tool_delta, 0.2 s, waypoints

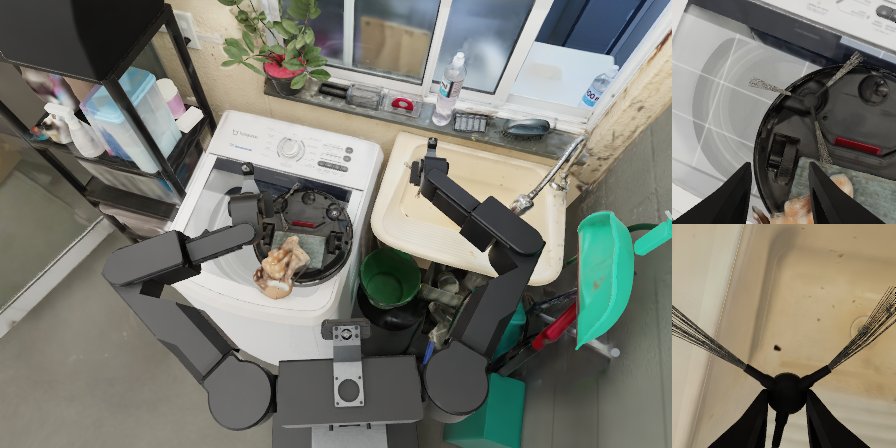R 262 1049 724, 5 92 40, 99 1 -15, 24. L -219 927 563, -6 84 55, 99 0 10, 36. Camera 1117, -1 88 48, 100 1 0

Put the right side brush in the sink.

R502562541493497514476 L509520545499487490499
